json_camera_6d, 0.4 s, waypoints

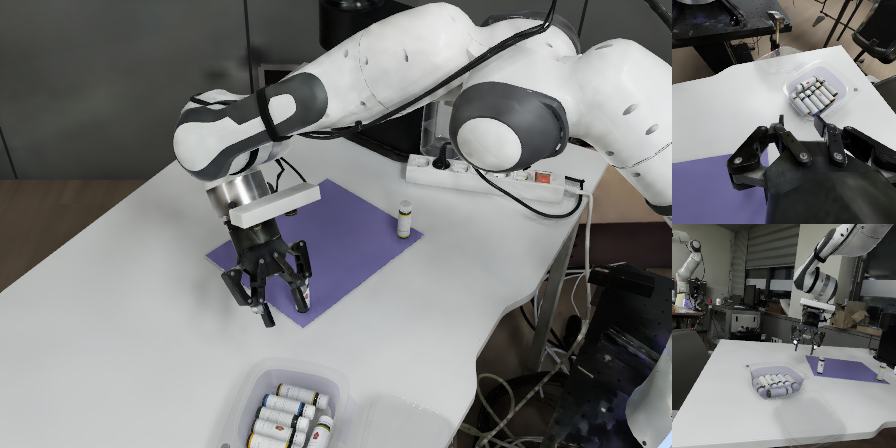R -76 136 1140, 36 93 6, -79 33 -52, 57. Camera 962, 0 -76 -65
{"arm": {"position": [-0.076, 0.136, 1.140], "rotation": [0.503, -0.136, -0.853, -0.787, 0.334, -0.518], "gripper": 0.057}}

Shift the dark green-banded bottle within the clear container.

{"arm": {"position": [-0.070, 0.190, 1.099], "rotation": [0.721, -0.168, -0.673, -0.515, 0.519, -0.682], "gripper": 0.017}}
